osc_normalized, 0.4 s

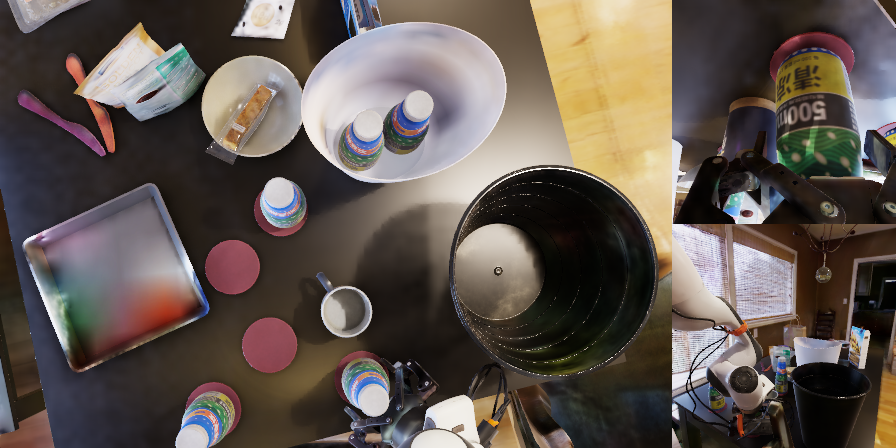R 353 -101 83, 42 49 -77, -76 65 0, 84. Camera 519 -25 1153, 8 -3 -100, -2 -100 3

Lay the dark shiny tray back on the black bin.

[-0.018, -0.013, 0.027, 0.000, 0.000, 0.000, -0.99]
